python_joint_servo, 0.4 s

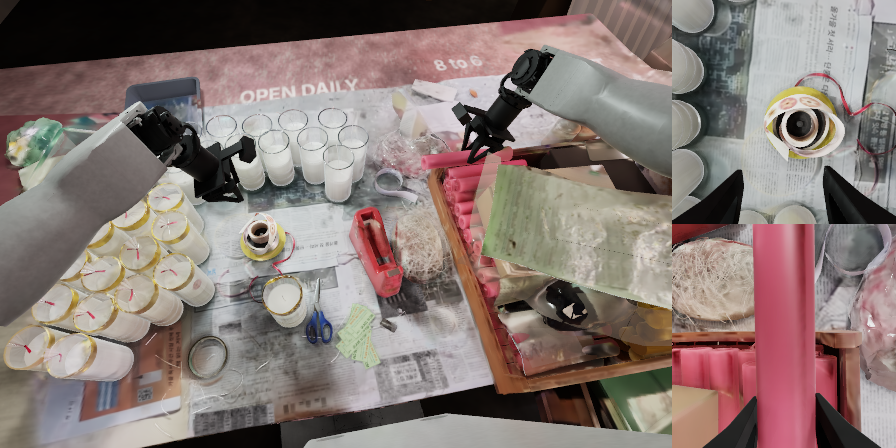R joints -63 -51 79 64 -16 -11 79, 638 -353 180, -17 38 -91, 98 -4 -20, 33. L joints 49 50 -61 -90 5 34 68, 604 194 210, 4 -37 -93, -100 -9 0, 48. Torso joints -184. Base. Head -10 62. Camera 172 48 802, 47 -8 -88, -16 -99 0
right.servo_j([-1.095, -0.898, 1.376, 1.111, -0.272, -0.187, 1.383])
right.gripper.move(0.033)
left.servo_j([0.849, 0.871, -1.068, -1.564, 0.083, 0.586, 1.181])
left.gripper.move(0.048)
torso.move(-0.184)
base.move(0.000, 0.000, 0.000)
head.move(-0.175, 1.081)

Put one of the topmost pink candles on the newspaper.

right.servo_j([-1.084, -0.895, 1.361, 1.233, -0.280, -0.293, 1.297])
right.gripper.move(0.016)
left.gripper.move(0.050)
